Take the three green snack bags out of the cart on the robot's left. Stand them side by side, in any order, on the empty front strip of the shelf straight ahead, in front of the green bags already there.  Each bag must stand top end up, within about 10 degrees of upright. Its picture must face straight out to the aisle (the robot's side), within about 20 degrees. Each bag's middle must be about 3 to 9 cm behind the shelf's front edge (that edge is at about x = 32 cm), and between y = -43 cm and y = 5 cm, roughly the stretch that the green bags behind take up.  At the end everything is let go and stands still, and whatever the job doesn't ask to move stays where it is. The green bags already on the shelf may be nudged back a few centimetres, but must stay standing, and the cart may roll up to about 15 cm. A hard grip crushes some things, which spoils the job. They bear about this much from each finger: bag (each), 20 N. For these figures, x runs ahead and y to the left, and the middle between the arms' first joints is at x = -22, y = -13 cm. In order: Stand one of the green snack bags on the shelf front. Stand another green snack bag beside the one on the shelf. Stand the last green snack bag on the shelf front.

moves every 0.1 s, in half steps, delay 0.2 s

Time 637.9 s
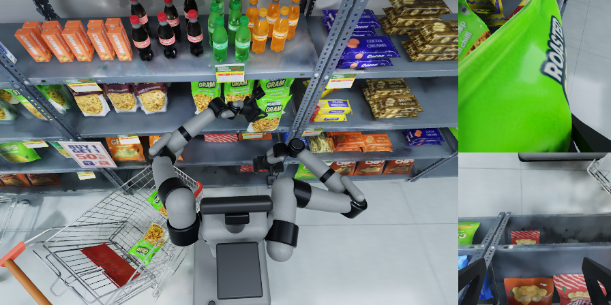C560 R548768376497600499400497496089e612711319 L545717426582551526534492406043e443697356

L504492502
L504494502
L504494502
L504496502
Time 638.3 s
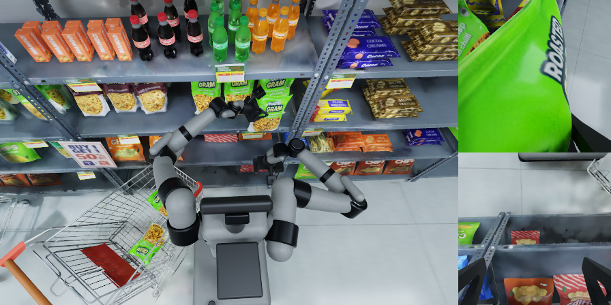C560 R548768376497600499400497496089e612711319 L545717427582551526534493406043e443697356

hold
hold
hold
hold
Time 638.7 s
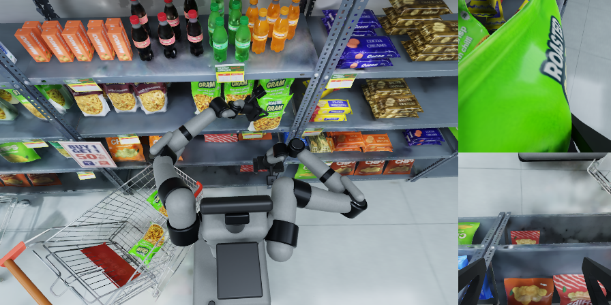C560 R548768376497600499400497496089e612711319 L546716427583550526533493406043e444697356

L495510528494496494500
L487520553487492487500
L483522559487490487500
L491518552491492489500
L504510540493496490500
L510502533495496490500
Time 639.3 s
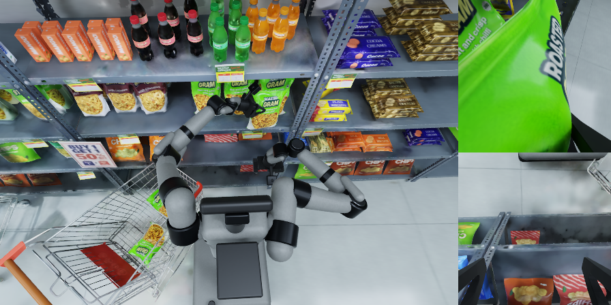C560 R548768376497600499400497496089e612711319 L542722438584547526538483409043e448699357

L507502524496496492500
L503506520
L499506518
L499504514
